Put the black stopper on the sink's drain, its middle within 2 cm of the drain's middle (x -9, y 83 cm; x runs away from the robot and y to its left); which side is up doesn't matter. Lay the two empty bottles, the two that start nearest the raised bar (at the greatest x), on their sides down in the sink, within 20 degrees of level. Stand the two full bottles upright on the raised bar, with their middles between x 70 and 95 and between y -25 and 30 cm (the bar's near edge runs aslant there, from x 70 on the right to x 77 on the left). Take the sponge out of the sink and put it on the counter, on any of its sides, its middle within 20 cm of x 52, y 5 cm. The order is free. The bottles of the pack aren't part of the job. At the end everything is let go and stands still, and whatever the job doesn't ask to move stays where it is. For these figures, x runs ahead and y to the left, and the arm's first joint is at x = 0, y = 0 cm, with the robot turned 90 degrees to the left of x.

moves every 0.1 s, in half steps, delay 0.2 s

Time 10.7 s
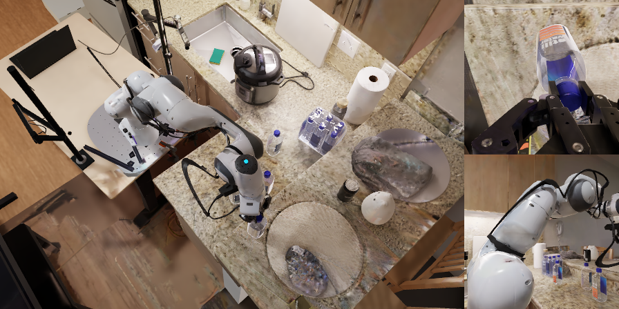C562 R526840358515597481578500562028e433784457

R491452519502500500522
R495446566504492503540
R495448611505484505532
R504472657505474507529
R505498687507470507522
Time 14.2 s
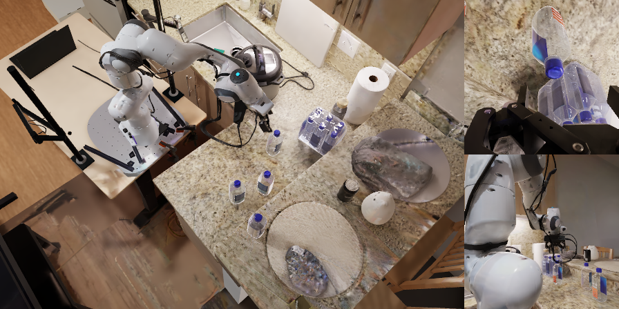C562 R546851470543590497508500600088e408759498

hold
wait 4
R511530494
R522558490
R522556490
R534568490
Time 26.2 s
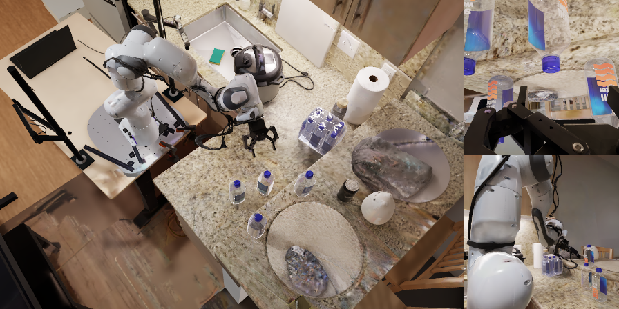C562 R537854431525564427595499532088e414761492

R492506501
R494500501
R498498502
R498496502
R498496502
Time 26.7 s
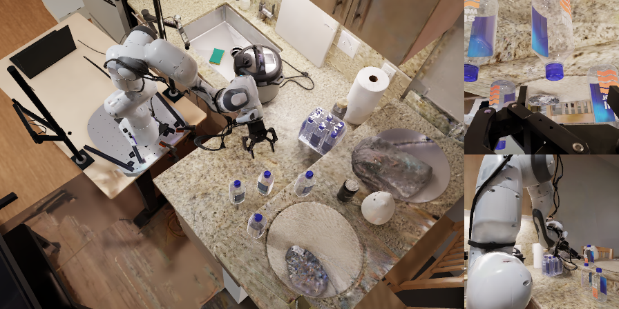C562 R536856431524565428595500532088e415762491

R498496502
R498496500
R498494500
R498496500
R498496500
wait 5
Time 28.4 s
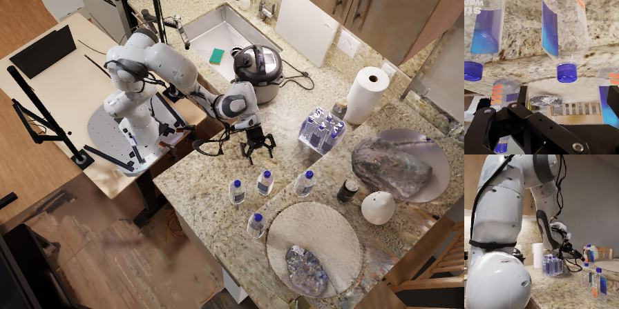C562 R534860423524564427594503534088e416762488

R542550456505504495500
R540540466503504492500
R534526477503504492500
R531516487503502492500
R525510494503502492460
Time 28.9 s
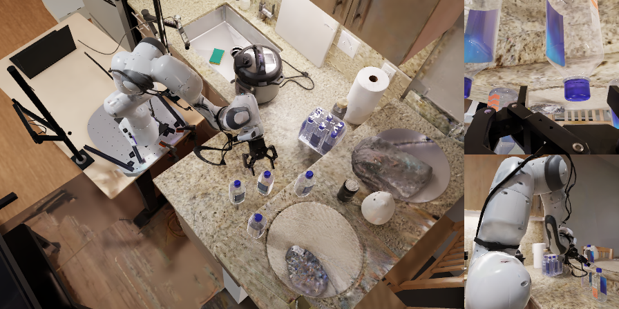C562 R537868415523564427594503533088e421766481

R523508496501502494460
R521508495501504494460
R519508495501504494460
R519508495501504494460
R514508498501502496460
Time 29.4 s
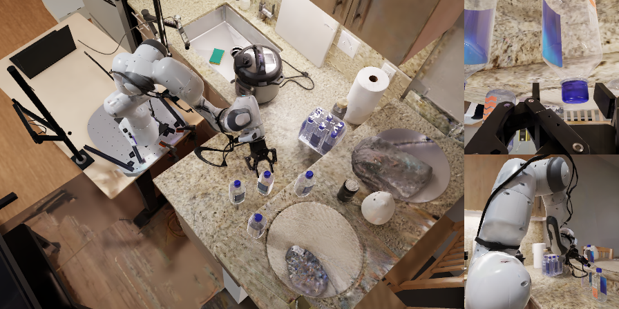C562 R538869414524564428594502533053e422767479

R508504499500502498460
R504502503500500500467
R497502504500500502471
R495502503500500502471
R495502503500502502471
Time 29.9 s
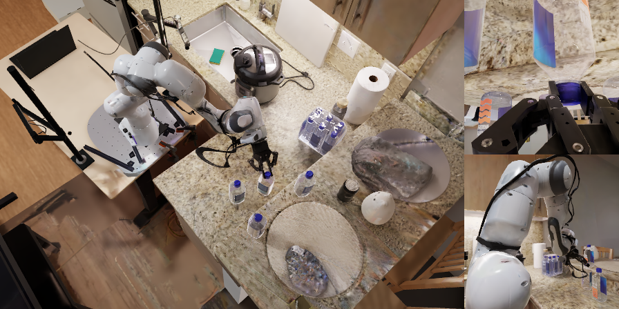C562 R540869414525564428595500533029e424768478

R496502501
R496502501
R496502501
R496502501
R496480499
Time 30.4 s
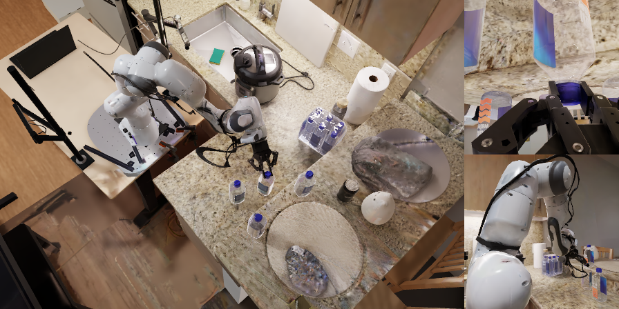C562 R540869414525564427595500533029e424768478

R496458499
R496430499
R496404499
R496412499
R494434499496496501490
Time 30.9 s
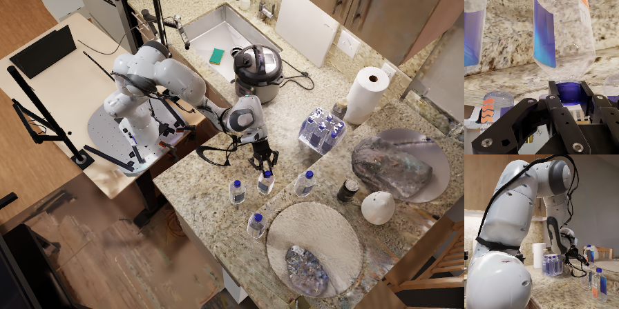C562 R541866414523566428595499530028e423767479

R492460501495494503490
R492478501497494504490
R492484501497496504490
R492484501497496504490
R492484501
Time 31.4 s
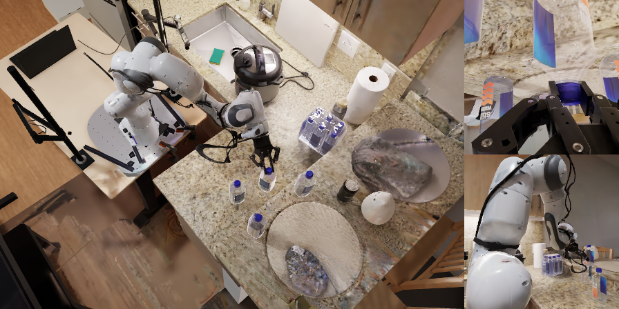C562 R541859414524565428595499531028e421766482

R492486501
R492490501
R494496501
R496500501
hold
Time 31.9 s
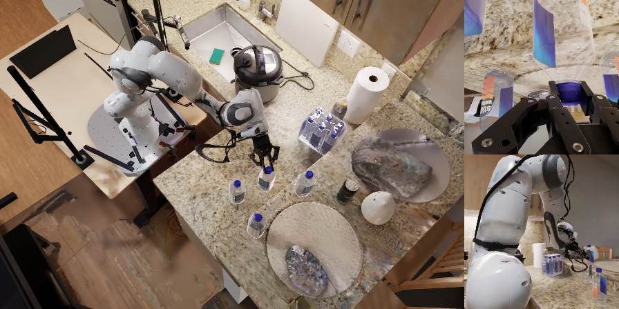C562 R540857414524564427595500532028e420765483

R502504500
R504502501
R504502501
R504502501
R504502501
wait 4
R504500525510504504490
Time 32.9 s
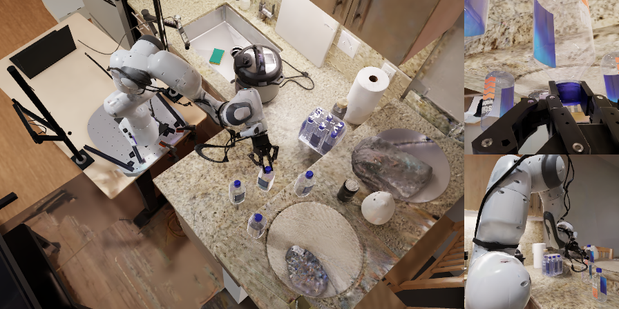C562 R540857414524564427595500532028e419765483

R504498549519508507490
R500486585530508517490
R494470608534510528490
R482452627536504537490
R473442635537498543490
R459434643539492547490
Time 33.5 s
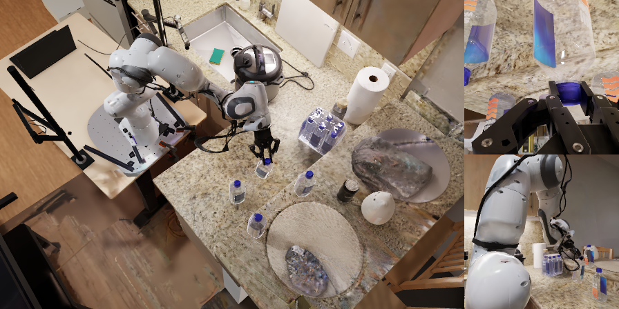C562 R539857427516578439596502528028e419764486

R449432645538486549490
R440430650539482547490
R433430653539482543490
R429432652536482539490
R425434654533484534490
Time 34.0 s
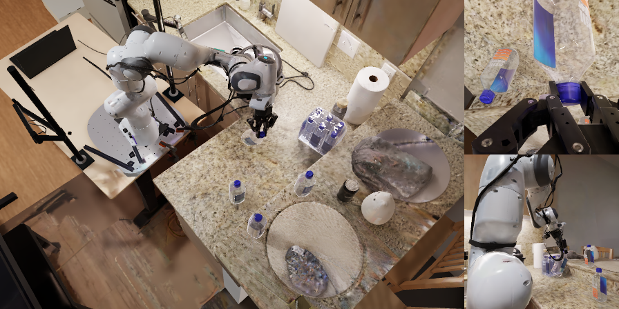C562 R532846455496592462591519536028e416762493

R423440655528488529490
R421444657524492524490
R421450657519496519490
R419454657516500515490
R419460657510504512490
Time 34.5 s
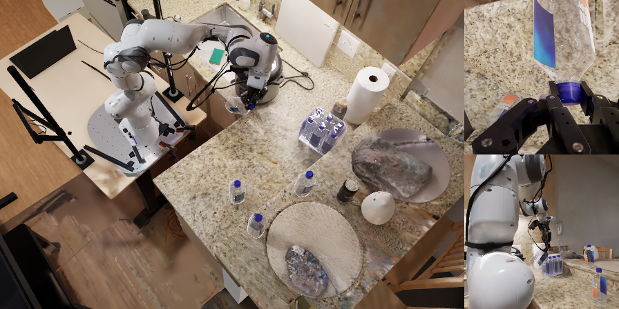C562 R519836488481597483584525549028e411760501

R414468658506510511490
R412480658500516510490
R412488658497520508490
R414498658495522507490
R417506656493524507490
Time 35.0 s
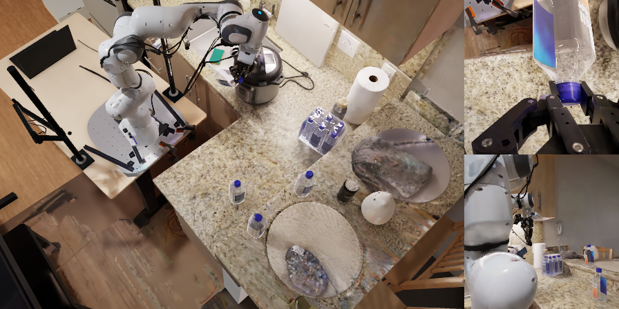C562 R508831517477597491583524550028e405759508

R421516655490524509490
R425524654490524510490
R431538653490522512490
R440548652489522514490
R452566652491520519490
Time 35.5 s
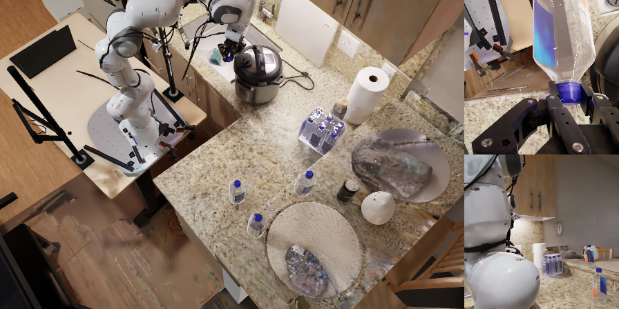C562 R496833548475596491587527541028e401759514

R469578649492516521490
R485594648496512526490
R495606647499510530490
R506622643501508533490
R513634640500506535490
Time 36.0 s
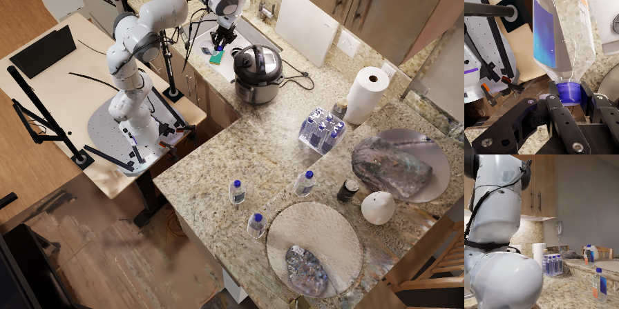C562 R486845575468594486588535533028e416763511

R522644636501502533490
R526648632501500531490
R535648630504496525490
R539646626506492521490
R549640628514488513490
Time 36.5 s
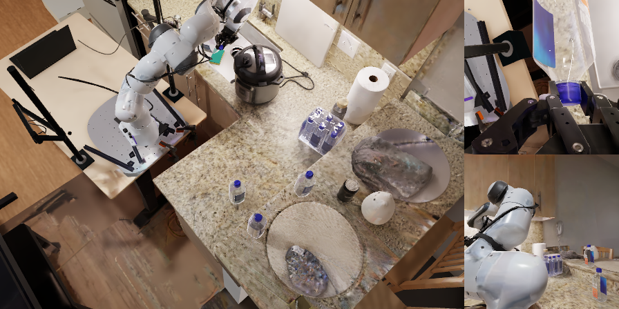C562 R486869598452587489579548537028e446782513

R555638629519484505490
R563632630528480493490
R565628633533480483490
R558618634537486474490
R552612633538492468490
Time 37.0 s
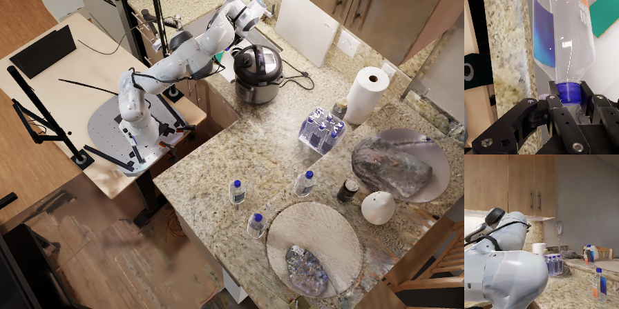C562 R496896624450587500574542553028e460807528

R531604625536508468490
R514598618531518471490
R486594603526534480490
R468592594522546490490
R449590587518556501490
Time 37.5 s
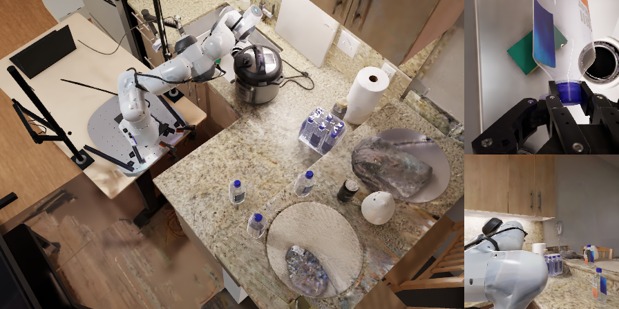C562 R504913649468590529583512555028e462818533

R437588583516560511490
R432586576515560521490
R431582571514558527490
R437578562511554528490
R440574555509548528490
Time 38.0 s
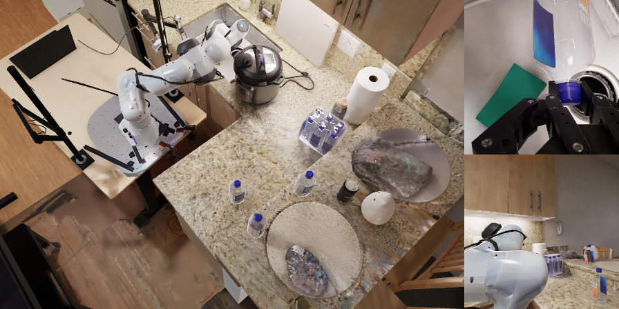C562 R497925663478583551596509527028e463823534

R448570546506538525490
R453566539504532523490
R463558528501522518490
R472550522498516514490
R479538519497510508490
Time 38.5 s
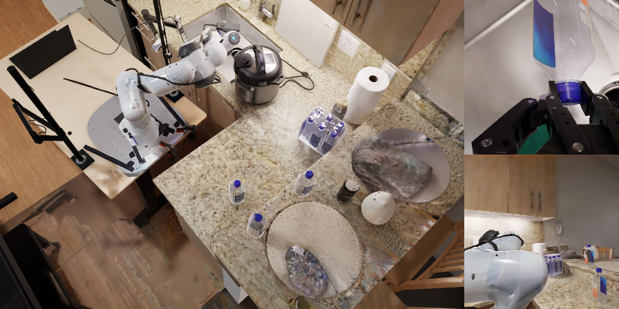C562 R490937672481575564597523502028e462832538

R483526517497506506490
R483520517495504503490
R483518517495502503490
R481516517495502503490
R481518517495502503490
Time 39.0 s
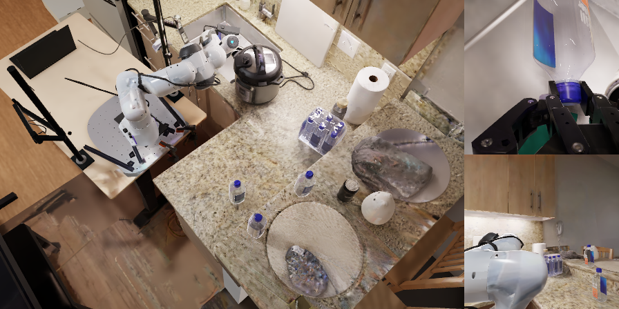C562 R489939672482574565597525499028e462835539

R484518513495502503490
R490514509
R497510504
R502504498
R503502494
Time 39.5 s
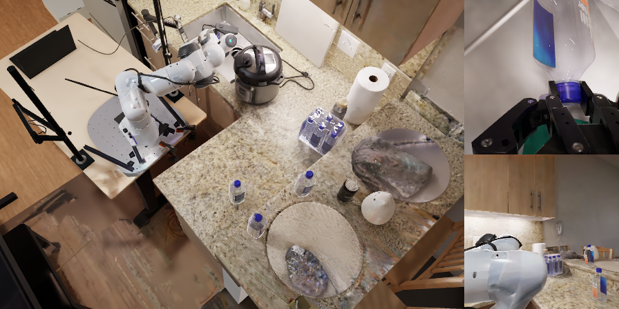C562 R486941675481575564597526498028e461836541

R501504492
R499502494
R497502493
R497502493
R497502493
R497502493
R497502493
R497502493
R497502493
R497502495
R497502495498498500528
R497504495498498500527
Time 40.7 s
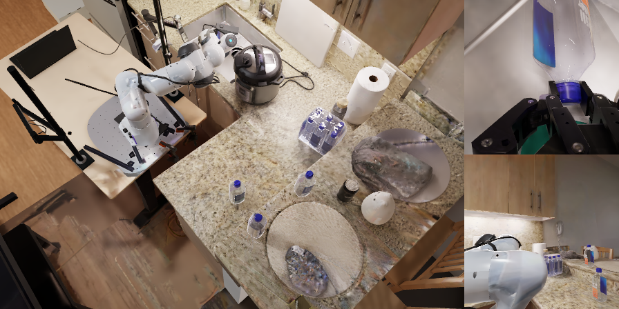C562 R487941674482575564597526497028e461836541

R501480480500498500531
R507450471502498498522
R491416468512480490540
R471390469519460481532
R446392481527442470529
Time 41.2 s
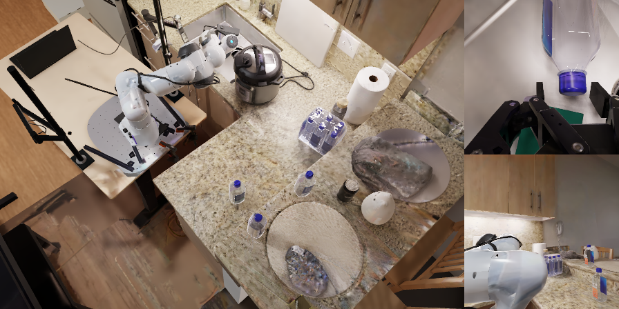C562 R488941671481575563596526498057e462835539

R433406491532434465522
R424424503537432460512
R420436515542432458500
R423444523546432457500
R428446528548434457500
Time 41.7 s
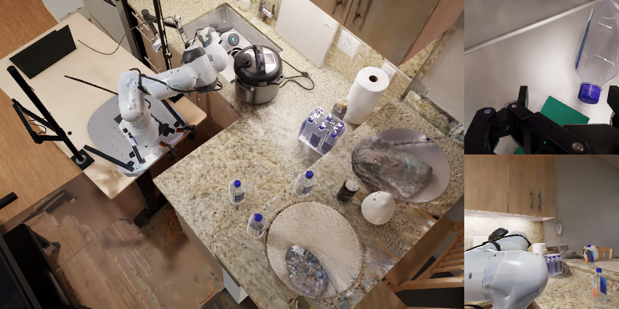C562 R478926668470570565592505538088e466831528

R436448530550436456500
R442448529552436454500
R449450528553438450500
R453450526553438448500
R460452522552440444500
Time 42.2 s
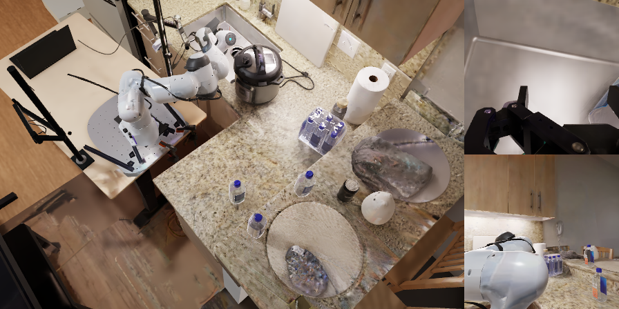C562 R466922671460564566569474567088e468837524

R464452520551440442500e502520488
R473454514547440439500e501504492
R480456509543440436500
R491462503538440433500
R501466496532440430500
